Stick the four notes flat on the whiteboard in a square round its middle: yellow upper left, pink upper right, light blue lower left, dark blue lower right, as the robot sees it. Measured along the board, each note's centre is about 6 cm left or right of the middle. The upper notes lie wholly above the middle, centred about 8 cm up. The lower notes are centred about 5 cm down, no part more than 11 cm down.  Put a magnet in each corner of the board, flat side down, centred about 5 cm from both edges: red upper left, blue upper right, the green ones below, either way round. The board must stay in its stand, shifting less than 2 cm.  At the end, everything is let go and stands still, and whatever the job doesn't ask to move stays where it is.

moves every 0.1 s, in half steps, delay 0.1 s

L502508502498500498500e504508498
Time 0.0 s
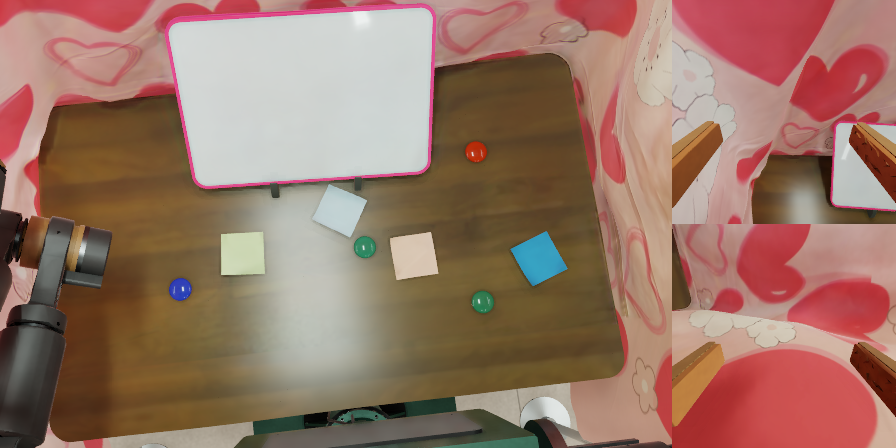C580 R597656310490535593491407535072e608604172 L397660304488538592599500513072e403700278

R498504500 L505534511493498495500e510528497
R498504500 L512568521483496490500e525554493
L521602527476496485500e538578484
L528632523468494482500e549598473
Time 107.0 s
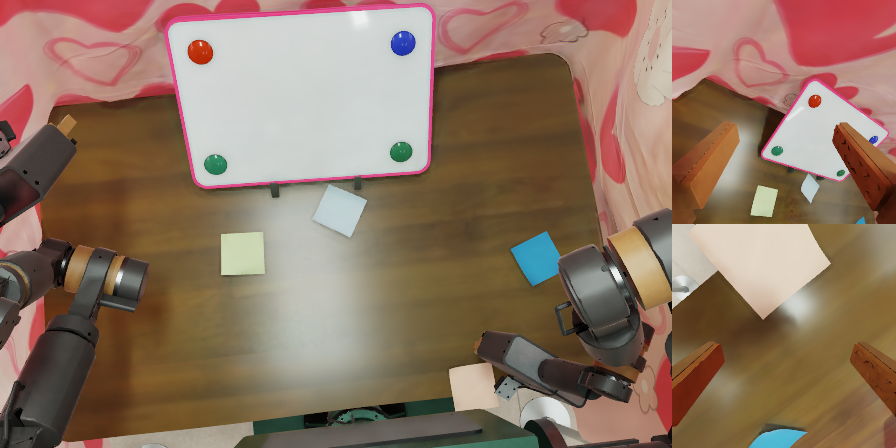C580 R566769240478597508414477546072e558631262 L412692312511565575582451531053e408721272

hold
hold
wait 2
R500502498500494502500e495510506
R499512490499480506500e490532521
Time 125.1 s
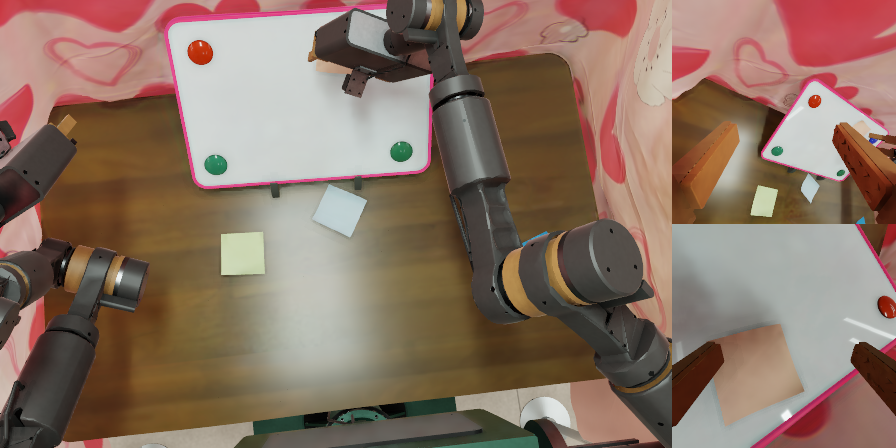C580 R497726351445580523422441520073e544650260 L412692312511565575582451531053e408721272

R491486529473586557500e494468469
R515496524471592559500e494464465
R545514513465600556500e493464459
R569532494460602554500e493466457
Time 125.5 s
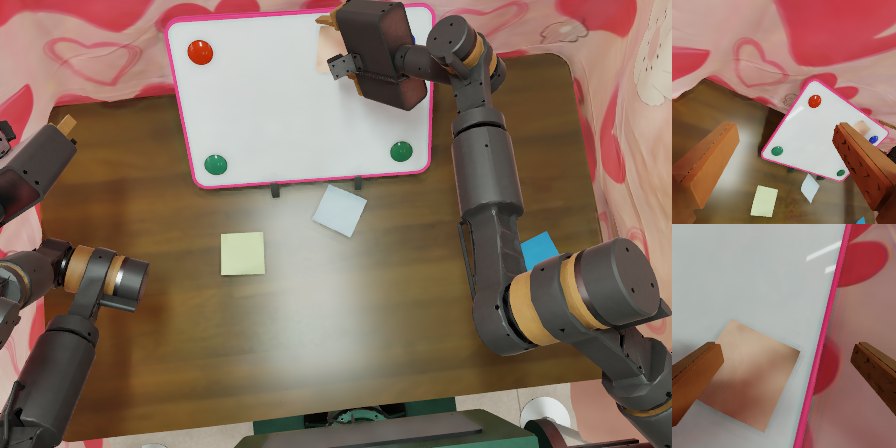C580 R500725357439561551488430570073e543643253 L412692312511565575582451531053e408721272

R590552472458600550500e495468459
R609572446459598542500e497470459
R614580423460594534500e497472459
R614584402463584526500e498476464
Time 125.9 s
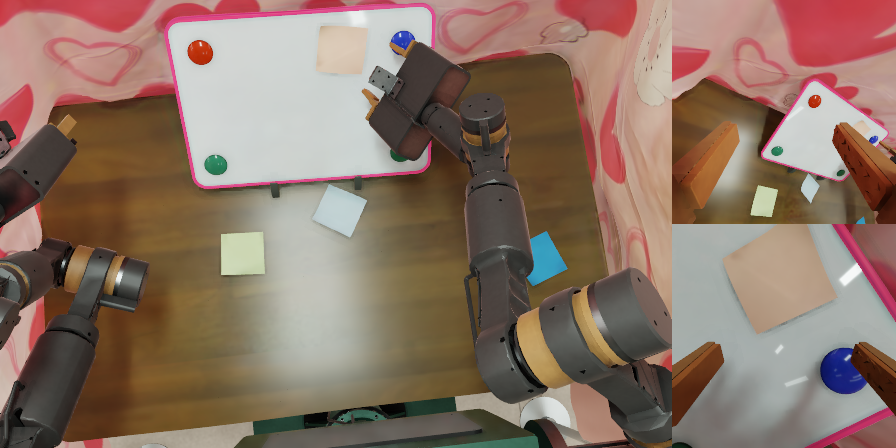C580 R523739347467564570565462566073e542636245 L412692312511565575582451531053e408721272

R602574397470572517500e500480468
R588562399475560511500e499484474
R566542419483544508500e500488480
R538524452490524503500e499494490
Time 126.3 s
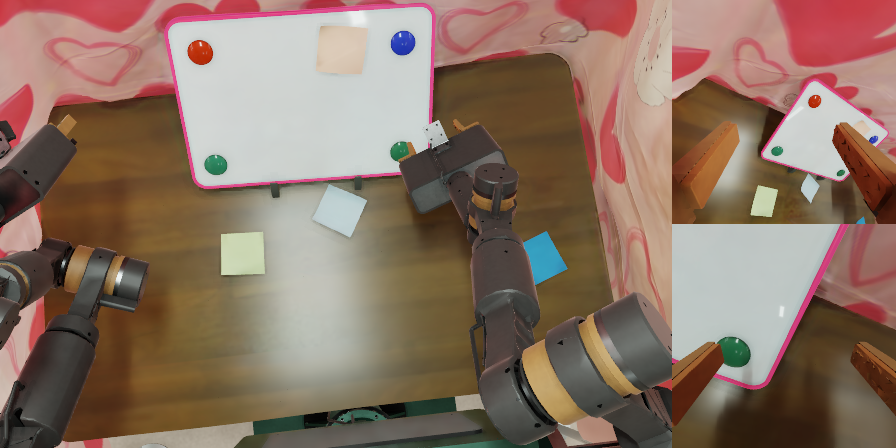C580 R542753326493574566592480533073e541633239 L412692312511565575582451531053e408721272

R514510482496508500500e500498496
R500500498
hold
hold
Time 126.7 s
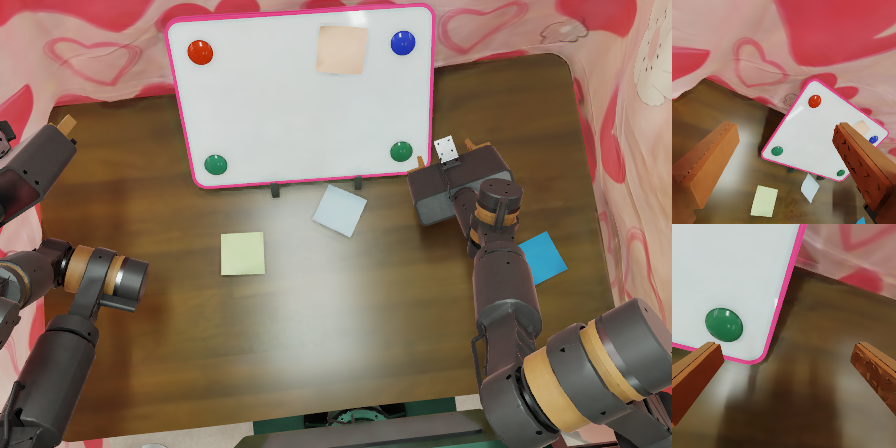C580 R544754324495575566593480530073e541632238 L412692312511565575582451531053e408721272

hold
R506500503500504502500e502500504
R527502511499520506500e503502510
R552504520501542510500e506504521
R578508523500562514500e511504529
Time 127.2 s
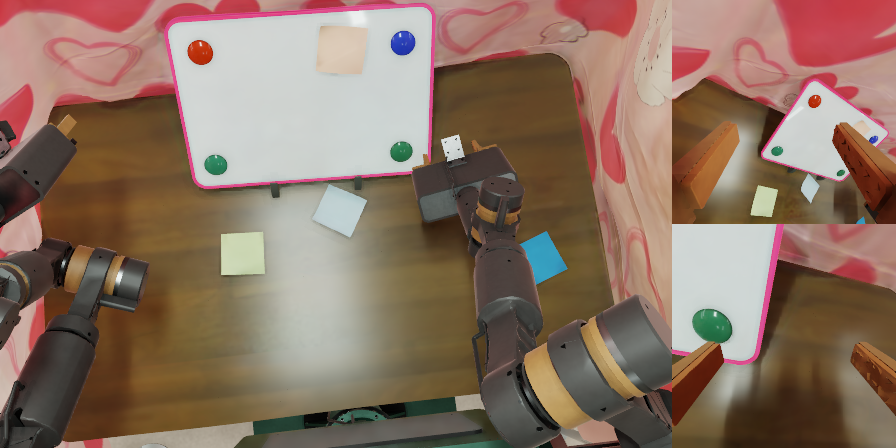C580 R550754326503575566598484514073e542633240 L412692312511565575582451531053e408721272

R597514515500578520500e514506538
R608520504499588522500e515510542
R616526485499598522500e518512550
R613532465499606522500e520516553
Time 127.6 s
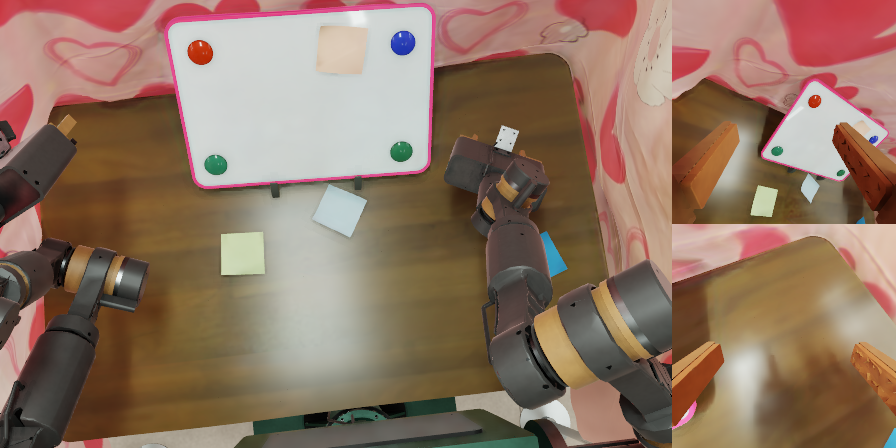C580 R574758326533578553585500448073e545635249 L412692312511565575582451531053e408721272

R603540443500612520500e520520553
R587542425500614518500e522522555
R564542413498610516500e522524551
R541540408497606512500e523526549
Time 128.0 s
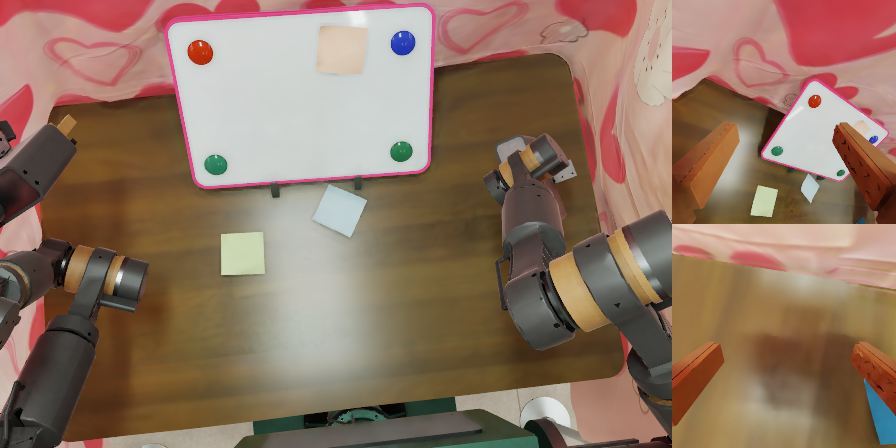C580 R593767310551585514513508401073e550639260 L412692312511565575582451531053e408721272

R518534412493600509500e523526547
R499528421493588507500e521526541
R490520432494576503500e516522532
R484516450494560503500e515520528
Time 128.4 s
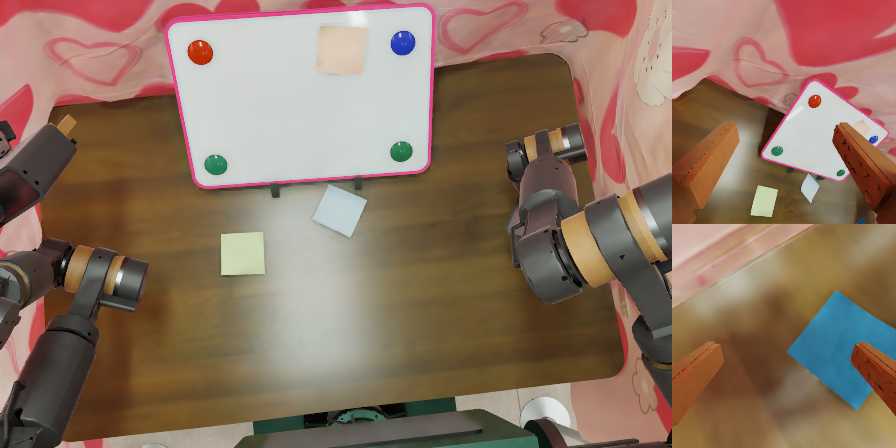C580 R593773292543587475446503416073e554644269 L412692312511565575582451531053e408721272

R484510466494544501500e512516521
R490504481496524500500e507510513
R496502496498508500500e502504504
hold
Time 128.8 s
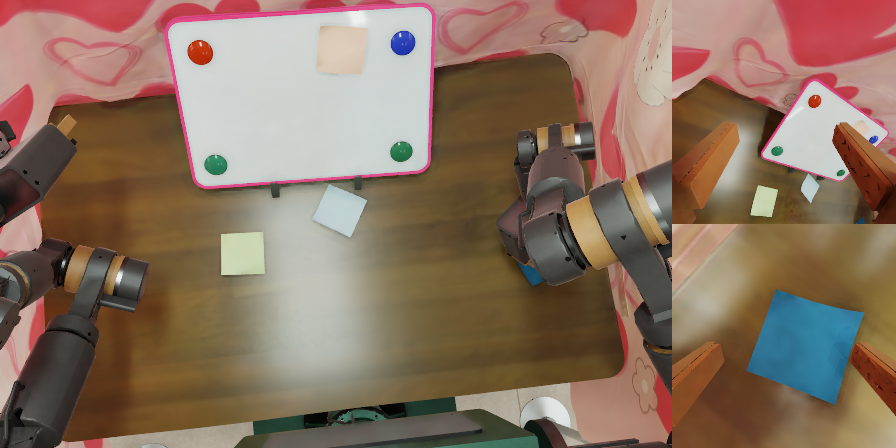C580 R591774287536586464429500430073e556646272 L412692312511565575582451531053e408721272

hold
hold
hold
R500502500500500500460
R502504500500500500460
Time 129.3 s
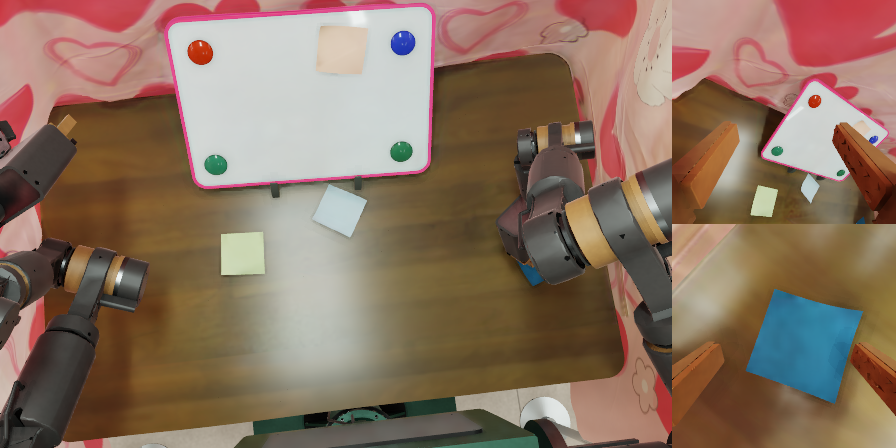C580 R591774287536586464429500430063e556647272 L412692312511565575582451531053e408721272

R502506500500500500463
R500506500500500502475
R500506500500500502486
R500506500500500500495
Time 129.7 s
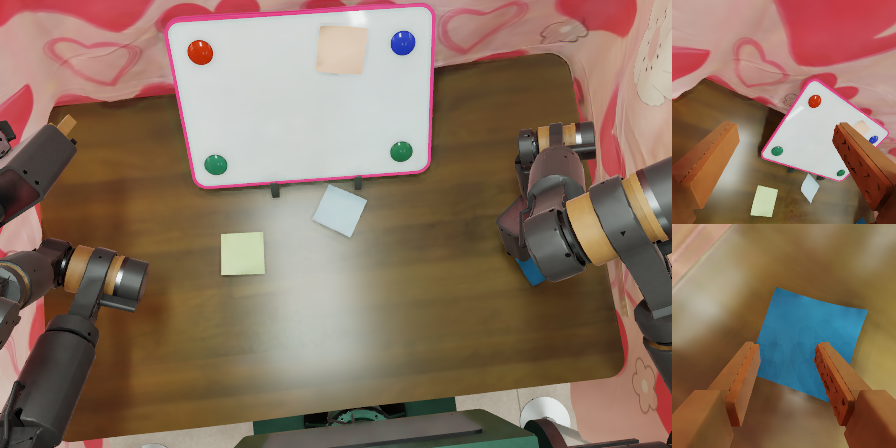C580 R591776287535586464429500430029e556647273 L412692312511565575582451531053e408721272

R500506500
R500506500
R502506500
R502506500
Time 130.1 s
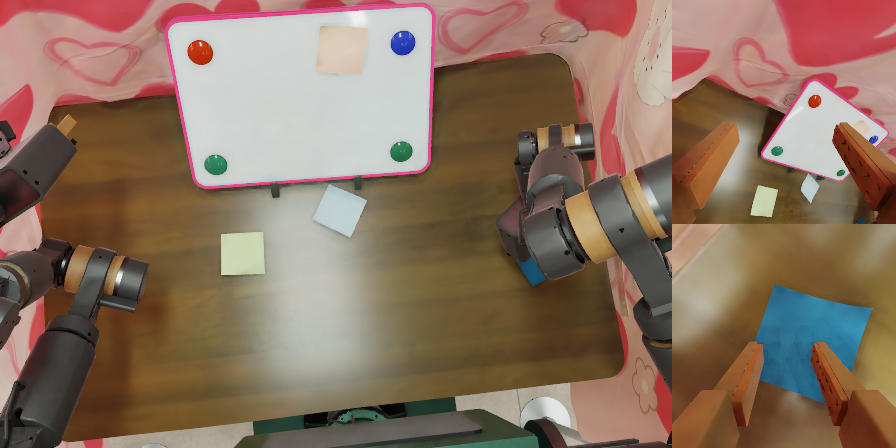C580 R591777287535586464429499430027e556648274 L412692312511565575582451531053e408721272

R500504500
R500504500
R500504500
R500504500
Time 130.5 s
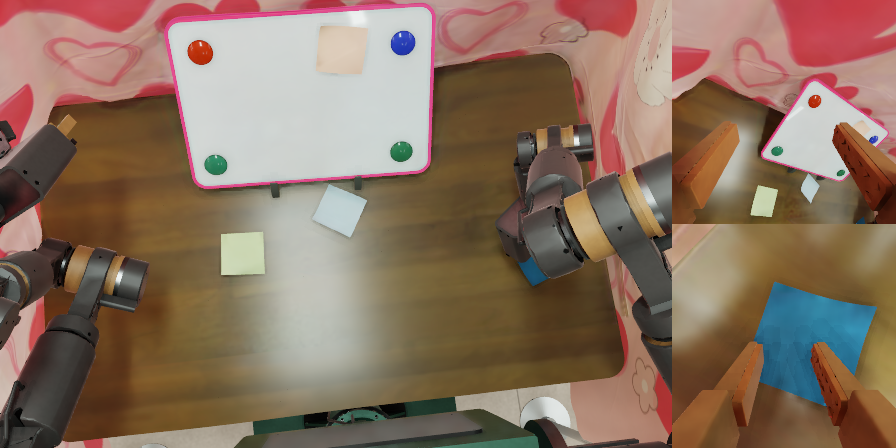C580 R591778287535586464429499430026e556649274 L412692312511565575582451531053e408721272

R500506500
R500506500
hold
R500504500
